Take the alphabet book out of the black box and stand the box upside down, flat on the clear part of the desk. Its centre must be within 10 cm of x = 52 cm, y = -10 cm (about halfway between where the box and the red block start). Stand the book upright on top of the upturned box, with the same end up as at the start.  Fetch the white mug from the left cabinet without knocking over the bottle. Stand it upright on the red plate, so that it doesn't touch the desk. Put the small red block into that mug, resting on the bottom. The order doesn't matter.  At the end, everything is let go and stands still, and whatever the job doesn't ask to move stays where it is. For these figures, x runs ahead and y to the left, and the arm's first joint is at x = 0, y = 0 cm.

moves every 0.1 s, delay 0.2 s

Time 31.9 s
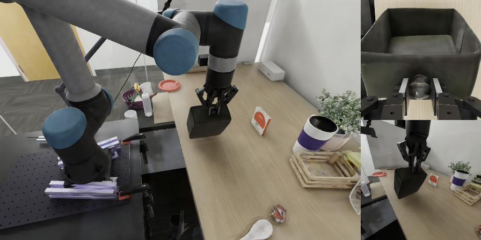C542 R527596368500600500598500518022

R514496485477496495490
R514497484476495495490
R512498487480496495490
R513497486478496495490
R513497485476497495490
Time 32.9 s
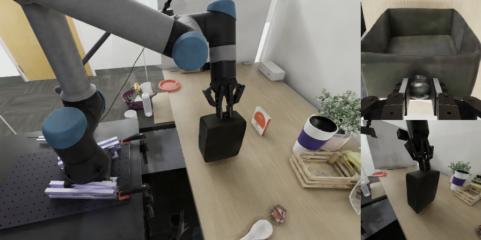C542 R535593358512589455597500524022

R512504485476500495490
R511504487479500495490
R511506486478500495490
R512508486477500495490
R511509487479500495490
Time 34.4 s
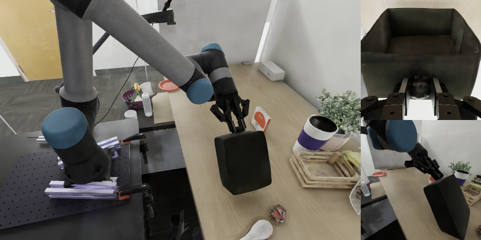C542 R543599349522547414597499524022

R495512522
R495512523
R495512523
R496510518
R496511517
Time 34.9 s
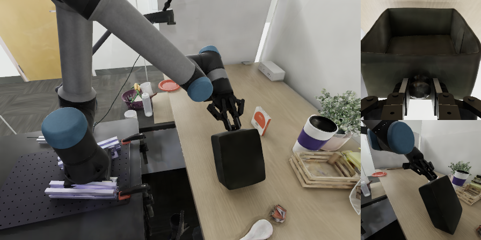C542 R542602355522546414597500524022

R496512517
R496513518
R496515519
R495515520
R495516521
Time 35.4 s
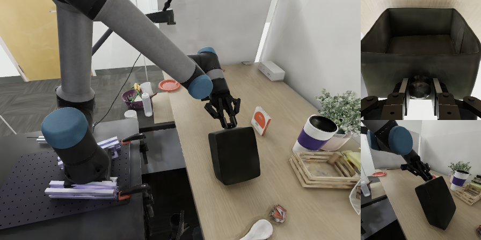C542 R540605360522546414597500524022

R495517521
R495517521
R496514517
R496515516
R496517515
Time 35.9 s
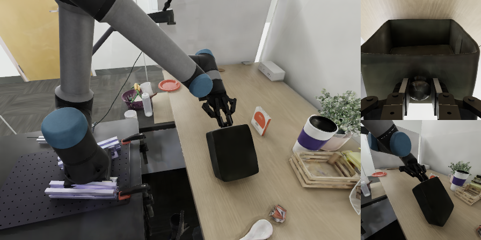C542 R539609366522546414597500524022

R496519516
R496521516
R496521516
R496522516
R496522516
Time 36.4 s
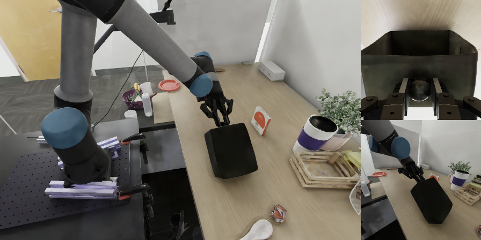C542 R538614370522546414597500524022

R496522517
R496523516
R496523514
R496524513
R497524512
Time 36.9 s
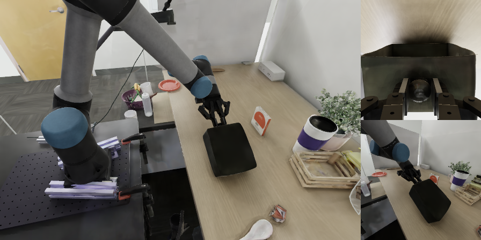C542 R537620375522546414597500524022

R497524511
R497522511
R497521510
R498519509
R498518508
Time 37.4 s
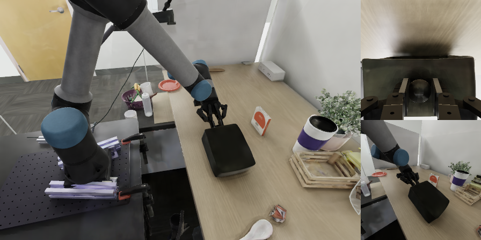C542 R536626378522546414597500524022

R498516507
R498512506
R499512505
R499511505
R499511504
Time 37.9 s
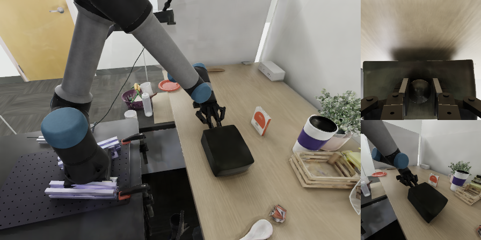C542 R535630380522546414597500524022

R499511504
R499511503
R499510503
R499509503
R499509503
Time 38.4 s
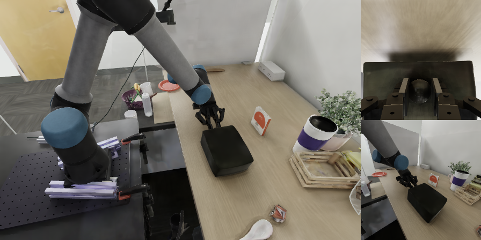C542 R535632380522546414597500524022

R499508503
R499508503
R500507503
R500507503
R500507502
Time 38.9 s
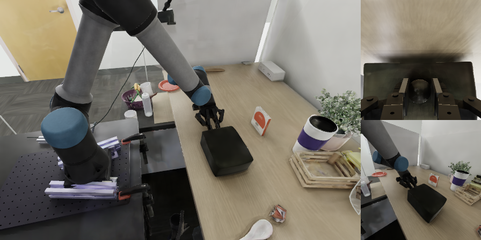C542 R535634381522546414597500524022

R499507502
R499507502
R499507502
R499507502
R499507502
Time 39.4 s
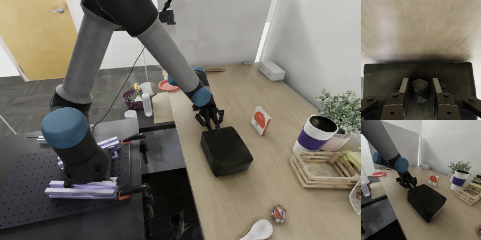C542 R535635381522546414597500524022

R499507503
R499507502
R499506502
R499505502
R499504502
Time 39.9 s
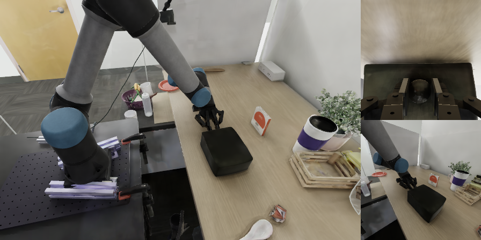C542 R535636382522546414597500524022

R499503502
R499503501
R499502501
hold
hold
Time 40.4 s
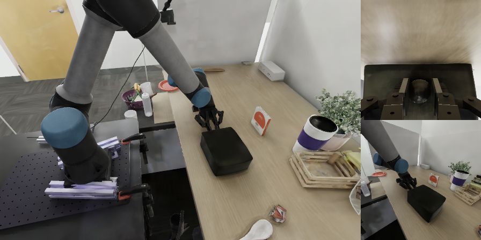C542 R535637382522546414597500525022

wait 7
R500501500500500500514
R500501500500500500511
R500501500500500500511
R499501500500500500511
R499501500500500500511
R500500500
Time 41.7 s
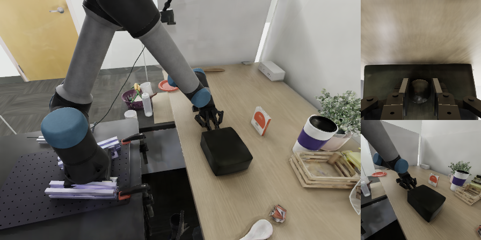C542 R535637382522546414597500525035

R499495504
R498491508
R497486511
R496483514
R496480516
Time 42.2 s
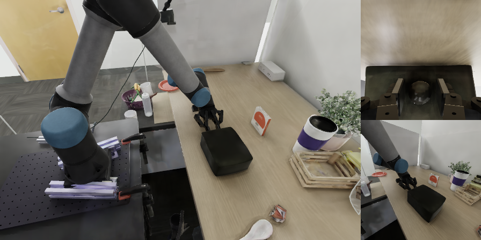C542 R535637383522546414597500525033

R497483513
R498485510
R500487506
R500490503
R501492502
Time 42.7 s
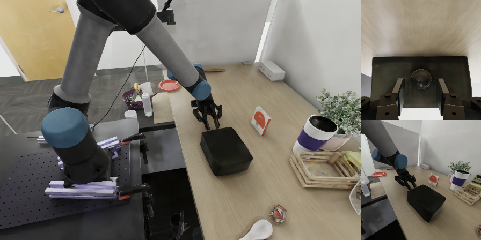C542 R533633387522546414597500525033

R501494501
R501495501
R501496500
R501496500
R501497500
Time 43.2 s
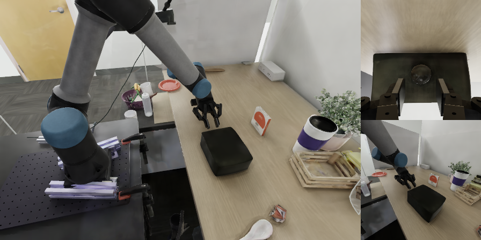C542 R533632387522546414597500525033

R501497500
hold
hold
hold
hold
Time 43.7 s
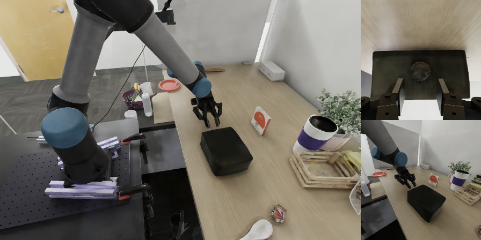C542 R534631387522546414597500525033

hold
R499501500
R497502502500499504500
R494504506501498508500
R489505510503497513500
R485506515504495518500
R480507520506493523500
R475508525508491528500
R470508530509489532500
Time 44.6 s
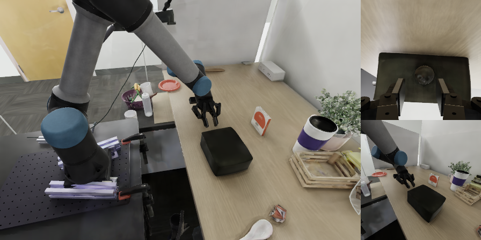C542 R531632390519550415596511528033

R464508535511487536500
R459506539513485539500
R455505543515483542500
R450502547517481544500
R446500550518479545500
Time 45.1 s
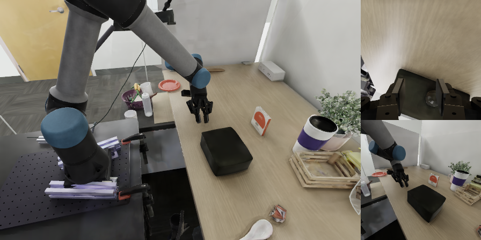C542 R521634399508564423582540542033

R443496553520477545500
R439493556522475545500
R437489557524474545500
R435485558526473544500
R434481558528472542500
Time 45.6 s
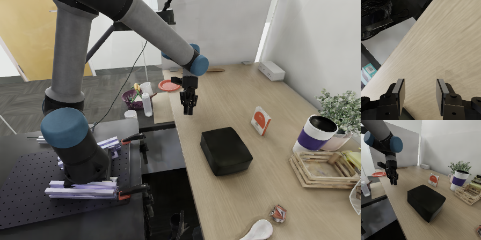C542 R504634415490577437545559567033

R433478558529472540500
R434475557530472538500
R435472556530473536500
R437470553530474533500
R440469551530476530500
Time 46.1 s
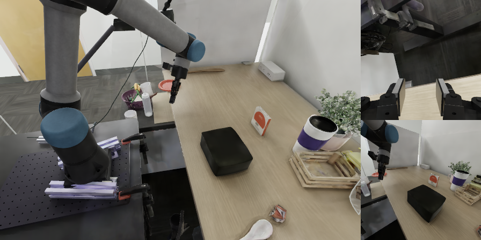C542 R485628432470585456498546589033

R444468547529477527500
R448469543528479524500
R454470538526482521500
R459472533523484518500
R466476528519487514500
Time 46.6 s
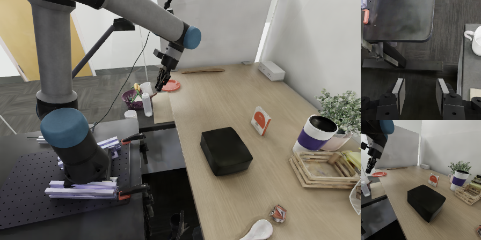C542 R468619446454584472466512593033

R473480523516490511500
R480485517511493508500
R487490511507495505500
R492494506504497503500
R496497503502499501500
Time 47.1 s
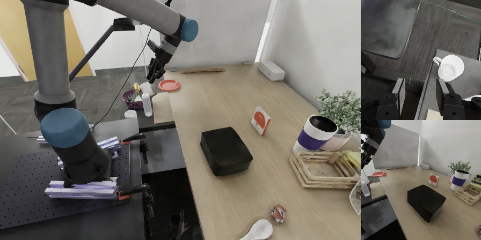C542 R459612453446582481455491589033

R498499502
R498499502
R499500501
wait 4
R498508502
R493528508
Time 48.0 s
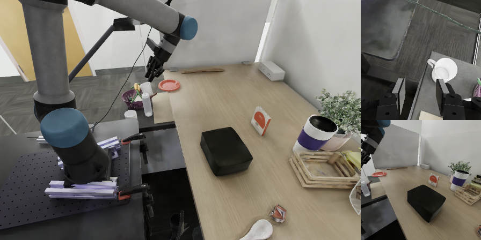C542 R458612454445582482455489588033

R485558516
R473590523
R460618525
R464599519
R454608514
R446610507
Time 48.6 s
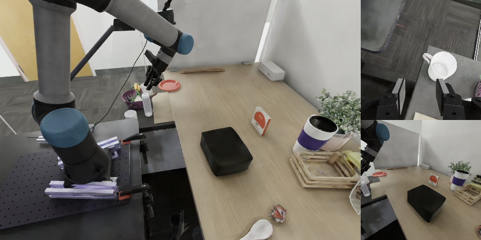C542 R452634460445582482455489588033

R439613501
R450588498
R453576494
R463556493
R474539494
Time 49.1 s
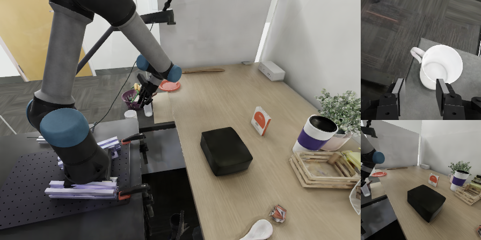C542 R437664461445582482455489588033

R484525496
R491514497
R496508498
R498504498
R499503499
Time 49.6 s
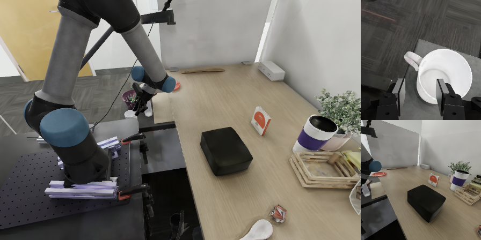C542 R431673460445582482455489588033

R499502499
hold
hold
hold
hold
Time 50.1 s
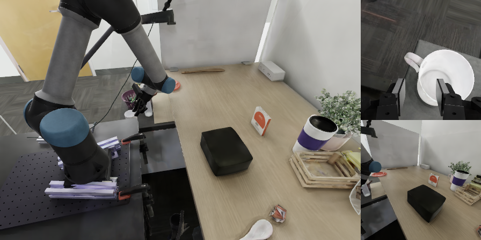C542 R430673460445582482455489589033

hold
R495510499
R484530495
R478539493
R480535493
R486525495
R492514497
R496507498
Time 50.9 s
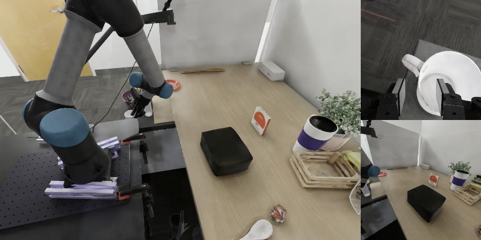C542 R426682459445582482455489589033

R498503499
R499502499
hold
hold
hold
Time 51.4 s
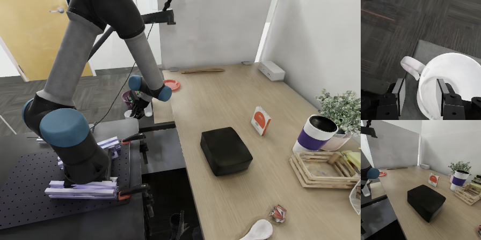C542 R425683458445582482455489589033

hold
hold
R500499500500500500467
R500499500500500500467
R500499500500500500467
hold
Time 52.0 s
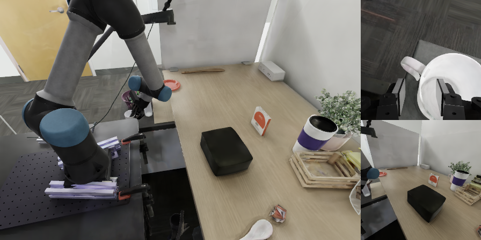C542 R425684458445582482455489589033

R500499501500500500476
R500499501500500500491
R500499501501500500491
R501499501501500500491
hold
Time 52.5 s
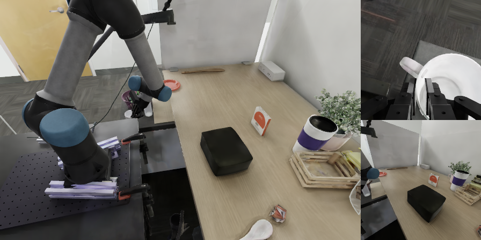C542 R425683458445582482455489588009

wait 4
R505495500
R518479502
R537456502
R557430500
R574404495
R561418494
R565405486
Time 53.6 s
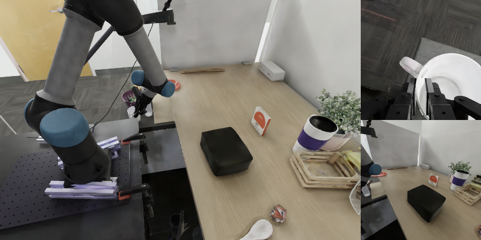C542 R434672459445582482455489588009

R562396478
R560389470
R546412474
R537420473
R526439478
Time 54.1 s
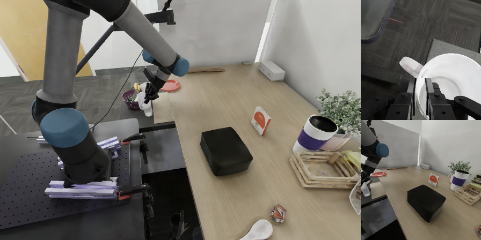C542 R454642453445582482455489588009

R517458484
R510473490
R506485494
R503492497
R502496499
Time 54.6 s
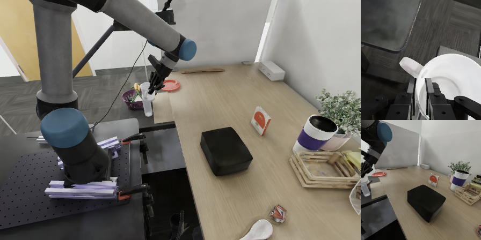C542 R460627448445582482455489588009

R501498500
hold
hold
hold
hold
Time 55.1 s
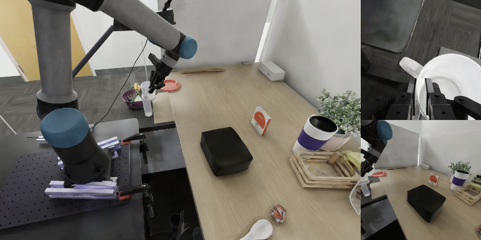C542 R460626448445582482455489588009

hold
R503499504
R507498509
R510497513
R512496516
R513496518
R514496519
R514496519
R514496519
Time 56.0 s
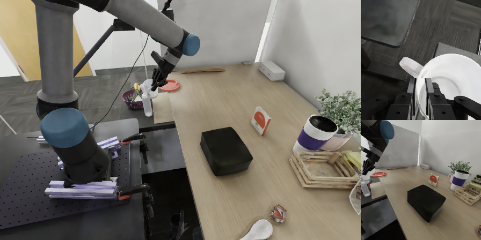C542 R464625452445582482455489588009

R510497515
R510498515
R511498516
R512498517
R513498519
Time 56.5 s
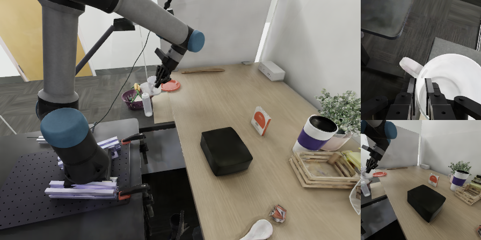C542 R468623457445582482455489588009

R513498519
R513498520
R513497520
R513497520
R510498516
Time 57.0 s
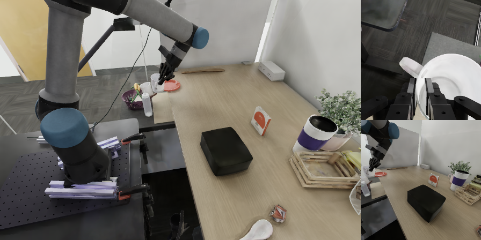C542 R472622463445582482455489588009

R510499516
R511500516
R512501517
R513501518
R513501519
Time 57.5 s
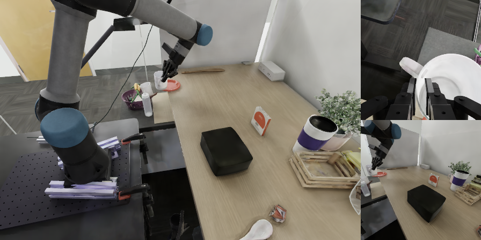C542 R476621468445582482455489588009

R513501520
R513501520
R513501520
R510501516
R509502515
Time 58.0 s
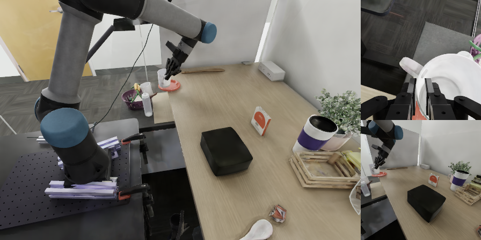C542 R480620473445582482455489588009

R508504514
R508505514
R508506514
R507506513
R507506512
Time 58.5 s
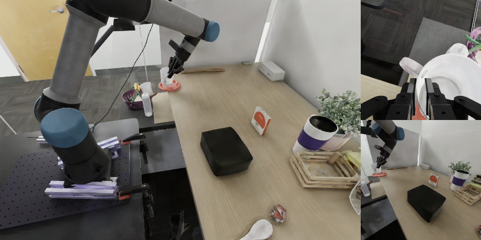C542 R484621478445582482455489588009

R504505509
R503506508
R502508506
R501509505
R501509505
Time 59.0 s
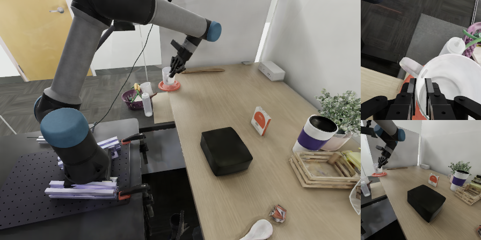C542 R486622480445582482455489588009

R501509505
R501509505
R501508504
R500508504
R500508503
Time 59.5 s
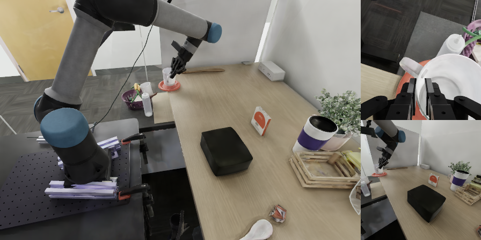C542 R486624482445582482455489588009

R499507502
R499507502
R499507501
R499507501
R499507501
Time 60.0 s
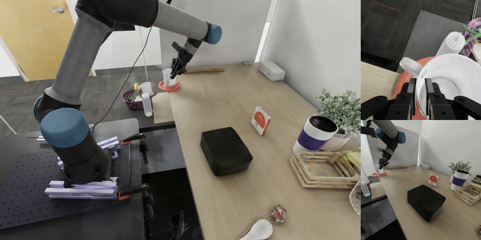C542 R487625482445582482455489588009

R498508500
R498508500
R498508500
R498508500
R498508500
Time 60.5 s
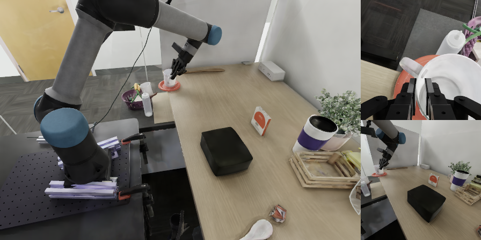C542 R487626482446582482455489588009

R498507500
R498506500
R498505500
R498505500
R498504500
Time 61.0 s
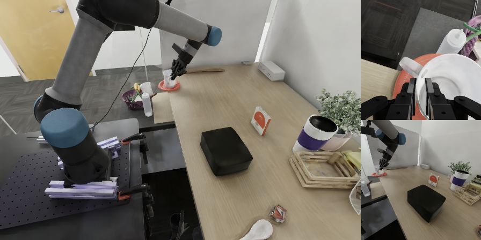C542 R487627482445582482455489588009

R498503500
R499502500
hold
hold
R499500500500500500524
